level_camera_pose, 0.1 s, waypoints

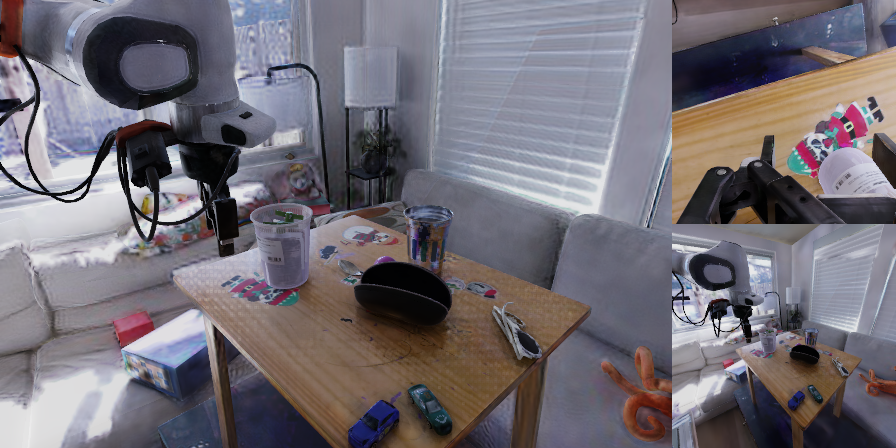R -183 259 577, -7 98 17, -45 -18 87, 75. Camera 415, -1 38 92, 100 2 0
R454565394493598517455482587075

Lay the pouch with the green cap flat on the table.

R466559413497600506484494599035
